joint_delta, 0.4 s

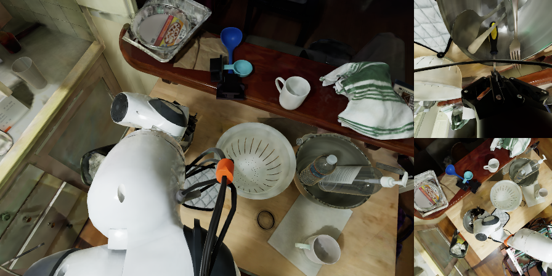R joints 33 11 3 -127 -60 145 113, 538 298 144, 54 -20 -82, 47 88 10, 7. Camera 194 41 897, 37 21 -90, 51 -86 0

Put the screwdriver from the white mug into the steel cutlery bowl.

R502509496505491512511493
